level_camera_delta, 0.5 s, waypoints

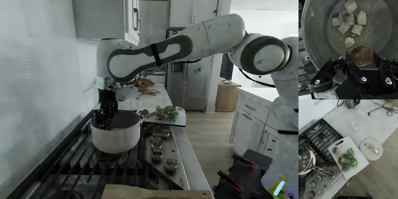R -171 305 581, -7 100 2, -27 0 -96, 57. Camera 421, 1 30 95, 100 -2 0

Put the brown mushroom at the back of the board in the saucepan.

R503514498501499502501
